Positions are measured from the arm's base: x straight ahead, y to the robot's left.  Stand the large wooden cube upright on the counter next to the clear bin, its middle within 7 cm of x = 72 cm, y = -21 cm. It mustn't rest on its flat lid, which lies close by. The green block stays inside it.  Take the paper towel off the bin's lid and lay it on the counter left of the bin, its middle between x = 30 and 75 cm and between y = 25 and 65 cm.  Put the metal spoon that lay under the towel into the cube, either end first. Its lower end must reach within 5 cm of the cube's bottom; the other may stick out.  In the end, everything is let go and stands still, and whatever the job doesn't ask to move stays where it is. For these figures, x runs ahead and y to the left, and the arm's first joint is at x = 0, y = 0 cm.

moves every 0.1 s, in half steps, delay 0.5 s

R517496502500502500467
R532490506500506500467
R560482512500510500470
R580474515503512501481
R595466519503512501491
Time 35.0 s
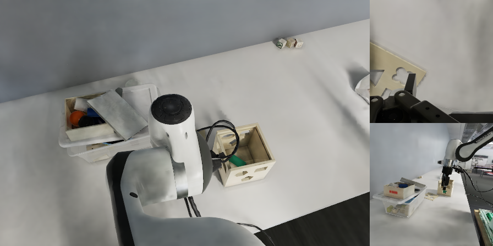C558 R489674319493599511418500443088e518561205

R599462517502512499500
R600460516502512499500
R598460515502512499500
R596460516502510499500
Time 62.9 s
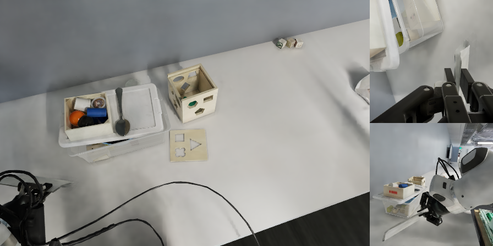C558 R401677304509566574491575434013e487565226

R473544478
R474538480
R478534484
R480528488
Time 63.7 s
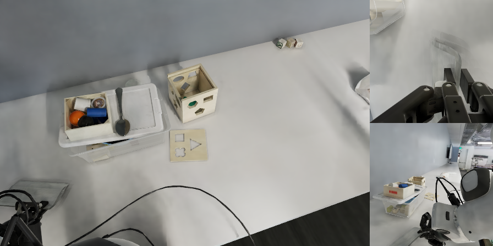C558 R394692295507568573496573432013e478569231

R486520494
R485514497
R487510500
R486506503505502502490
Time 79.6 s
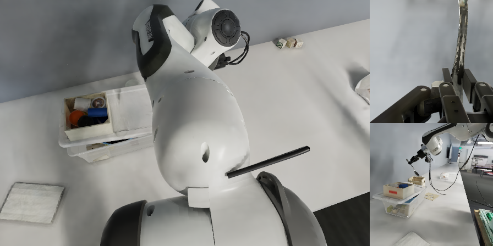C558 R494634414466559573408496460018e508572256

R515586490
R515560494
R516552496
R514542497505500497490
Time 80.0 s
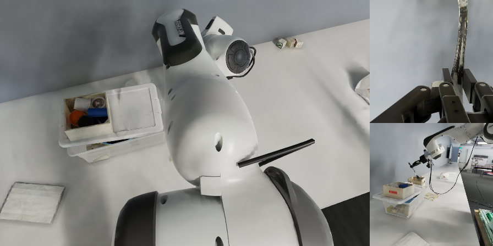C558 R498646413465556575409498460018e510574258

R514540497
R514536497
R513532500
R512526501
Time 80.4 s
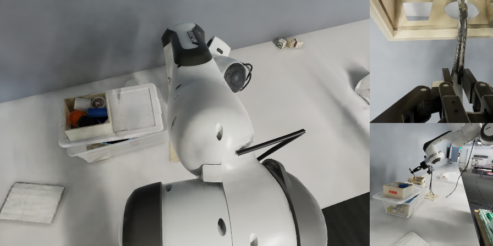C558 R498658411465556575409498459018e511576262

R512522501
R512518501
R512516501
R512516501
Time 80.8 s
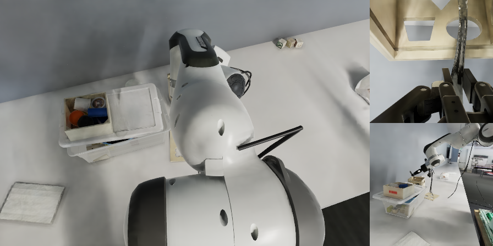C558 R499664410465555575409498459018e511578263

R510514502
R510510502
R508504503
R509500504
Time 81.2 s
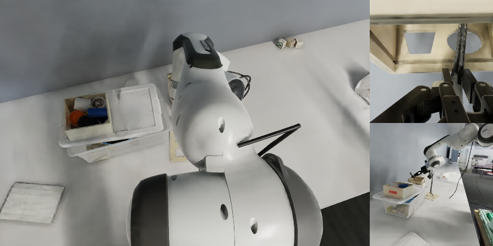C558 R499667410465555576409498459018e511579265

R509498504
R509498504
R509498504
R509498504
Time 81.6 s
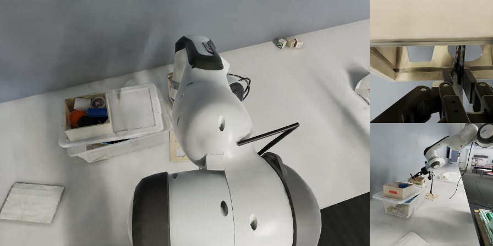C558 R499669410465556576409498459018e512579265

R506498504
R504498503
R500498504
R499498503
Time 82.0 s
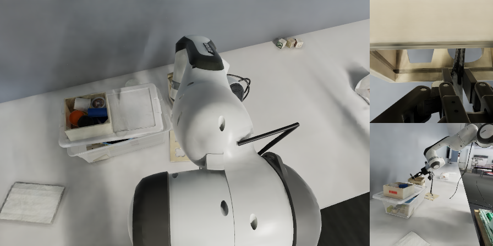C558 R500670409465555576409499459018e512579265

R499498503
R500498504
R500498504
hold
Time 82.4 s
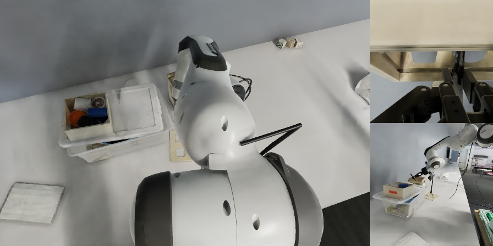C558 R501669410466555576409500459018e512579265

hold
hold
hold
hold
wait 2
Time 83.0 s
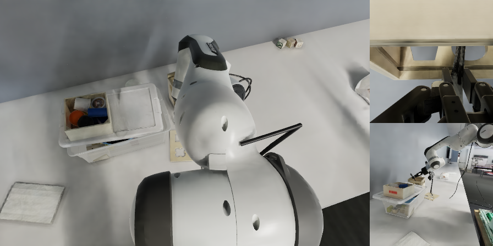C558 R500669410466554577409500459018e512579265

hold
R499498498500502500527
R499498498500500500527
R499498498500500500527
R498498496500500500518
R503488485500500500508
R509478473
R517458458
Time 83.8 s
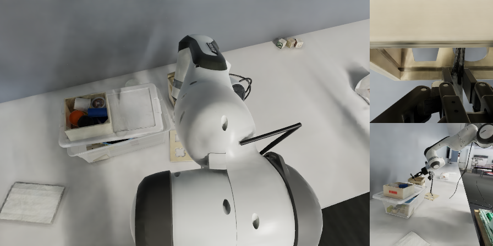C558 R501669410466554577409500460027e512579265

R523442439
R530420426498500501524
R529402417496498500524
R524394420496498500521
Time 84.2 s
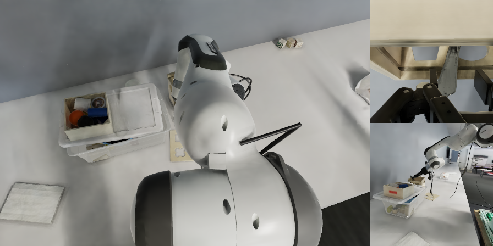C558 R501669410466554577409500460045e512578264

R518394421496496502512
R508432433496496505500
R504468446493496504500
R500500457493496504500
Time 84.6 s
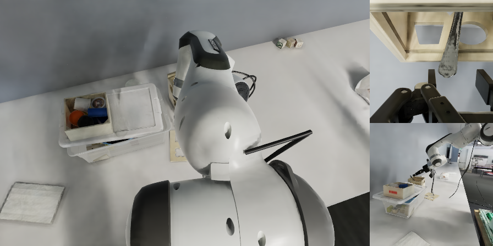C558 R504659406468554578408502461058e512574258

R500514466493494504500
R500514473495494503500
R501510475495494503500
R502502479
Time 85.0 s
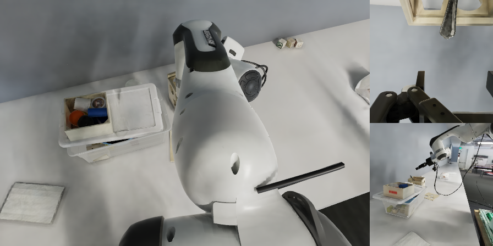C558 R506644401469553579408502462070e512569249

R501498484
R500494491
R498496496
hold
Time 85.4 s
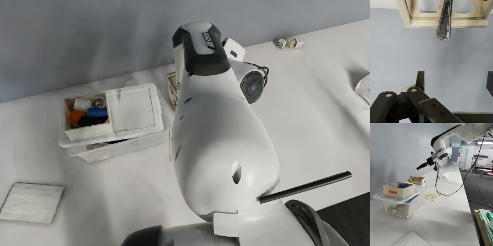C558 R506646399467554577408501460070e512568247

hold
R500502504
R500502504
R500502504
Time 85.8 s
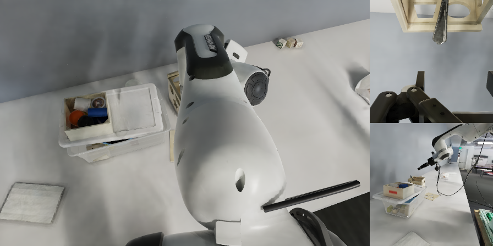C558 R506646396466555576409500459070e512567245

R500502504
R500502504
R500502504
R500502504
R500502504
R500502504
R500502504
R500502504
R500500504
R500498504
R500498504
R500498504
R502498504
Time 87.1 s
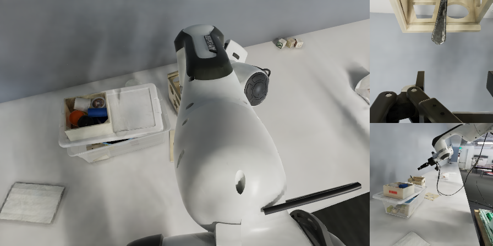C558 R506646396466555576409500459070e512567245

hold
hold
hold
hold
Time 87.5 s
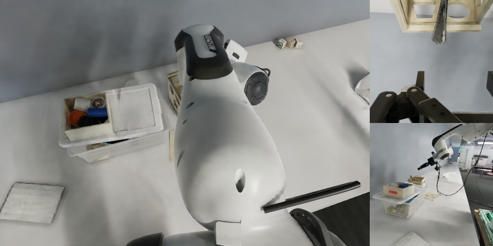C558 R506646396466555576409500459070e512567245

done
